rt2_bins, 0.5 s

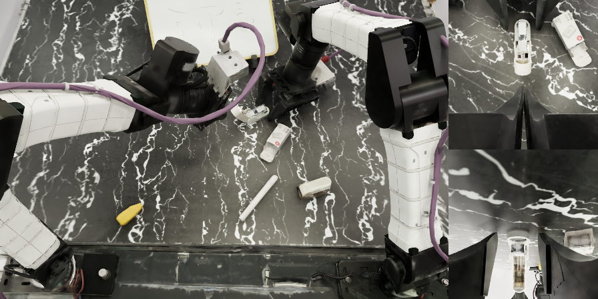R 375 -90 12, -13 22 -97, -86 -51 0, 49. L 312 15 82, 41 -69 -60, -86 -51 1, 0. Camera -108 7 707, 47 0 -88, 2 -100 1

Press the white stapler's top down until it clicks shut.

0 127 128 127 128 128 129 233 128 128 128 128 128 128 255
